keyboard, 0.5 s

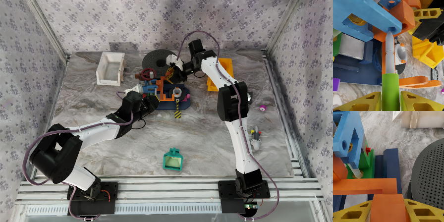R -4 833 661, -86 52 -1, 1 4 100, 20. L -64 813 513, 50 48 72, 67 -74 2, 13. Camera 947, -1 87 49, 100 1 0

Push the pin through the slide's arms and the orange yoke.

R> a1 x14 L> x13
